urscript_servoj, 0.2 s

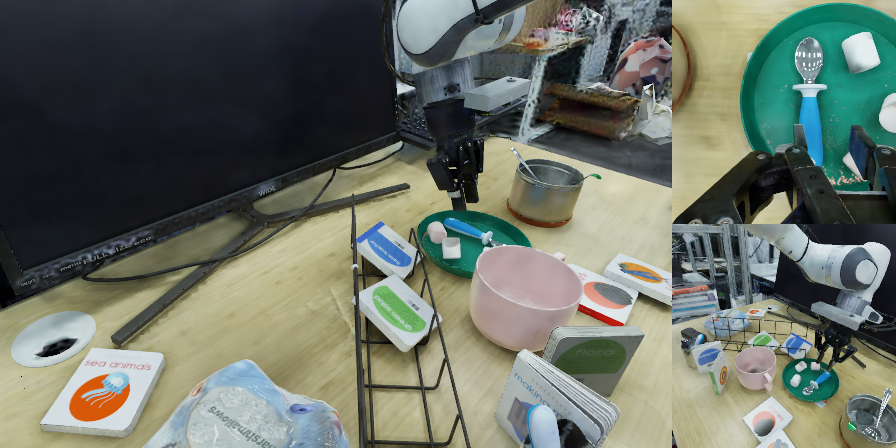R joints -5 51 -7 -69 3 97 -13, 638 -121 72, -39 1 -92, -1 100 1, 37. Camera 351 502 432, 57 -62 -54, -72 -69 3
servoj([-0.0819, 0.8869, -0.1242, -1.2024, 0.0479, 1.7016, -0.2183])
rq_move(149)

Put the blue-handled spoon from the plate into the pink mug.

servoj([-0.0817, 0.9314, -0.1236, -1.1990, 0.0356, 1.7615, -0.2362])
rq_move(148)
